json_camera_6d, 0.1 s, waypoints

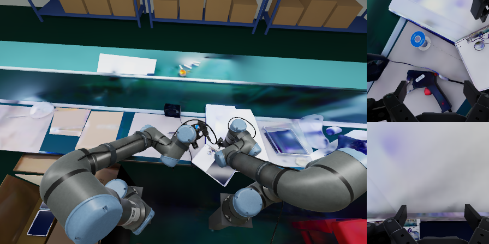R 269 195 1139, -2 58 82, 78 52 -35, 88. L 47 86 1036, 12 13 98, 45 88 -17, 87. Camera 1079, 2 -57 -82
{"right": {"position": [0.269, 0.195, 1.139], "rotation": [0.628, -0.629, 0.458, 0.778, 0.520, -0.353], "gripper": 0.088}, "left": {"position": [0.047, 0.086, 1.036], "rotation": [0.883, -0.466, -0.049, 0.453, 0.876, -0.167], "gripper": 0.087}}

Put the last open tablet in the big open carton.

{"right": {"position": [0.273, 0.181, 1.129], "rotation": [0.609, -0.643, 0.464, 0.793, 0.508, -0.336], "gripper": 0.088}, "left": {"position": [0.046, 0.086, 1.037], "rotation": [0.881, -0.470, -0.048, 0.456, 0.873, -0.171], "gripper": 0.088}}
